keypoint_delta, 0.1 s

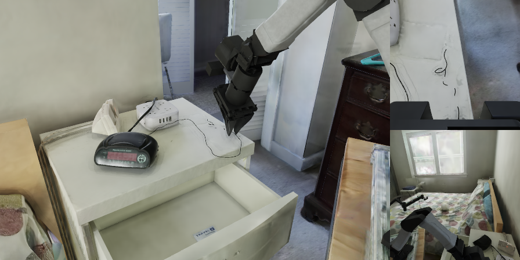R 101 409 731, -20 88 44, 91 0 42, 19. Camera 617, 0 49 87, 100 0 0

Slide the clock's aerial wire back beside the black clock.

R501501499505500503494500498
